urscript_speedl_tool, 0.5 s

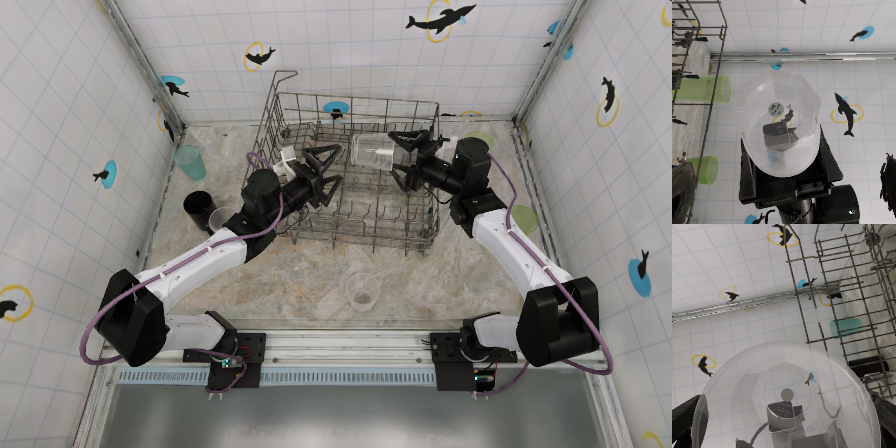R 100 644 542, -77 12 63, -1 98 -20, 83. L -24 636 501, 76 1 65, 1 -100 1, 96. Camera 954, -3 87 49, 100 4 0

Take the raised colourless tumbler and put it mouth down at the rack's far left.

speedl(in_tool([0.002, 0.002, 0.001, 0.00, 0.00, -0.01]), a=5) # right
rq_move(144) # right
speedl(in_tool([0.000, 0.000, 0.001, 0.01, 0.00, 0.01]), a=5) # left
rq_move(0) # left
